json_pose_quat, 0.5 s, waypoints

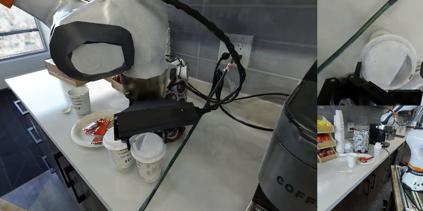R 313 -438 127, 11 8 -99, -60 80 0, 89. Camera 2 -615 456, 78 35 -52, 40 -92 -3
{"arm": {"position": [0.313, -0.438, 0.127], "rotation": [0.065, -0.313, 0.947, 0.022], "gripper": 0.089}}

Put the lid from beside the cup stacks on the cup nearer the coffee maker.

{"arm": {"position": [0.314, -0.440, 0.122], "rotation": [0.058, -0.314, 0.947, 0.019], "gripper": 0.048}}
